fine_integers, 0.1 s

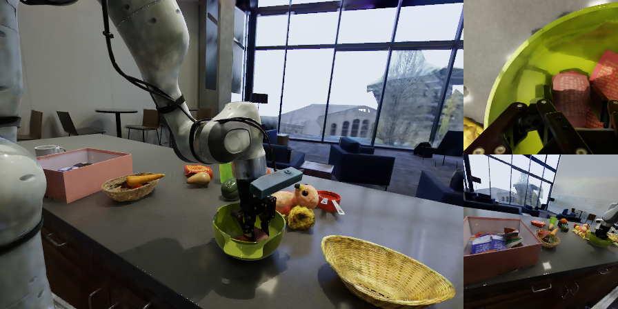R 386 -306 38, 2 -20 -98, -87 47 -12, 46. Camera -127 -444 382, 89 39 -23, 41 -91 4
38627,-30606,3830,15461,-26254,2840,4561

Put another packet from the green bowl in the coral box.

38625,-30609,3830,15448,-26272,2857,5130
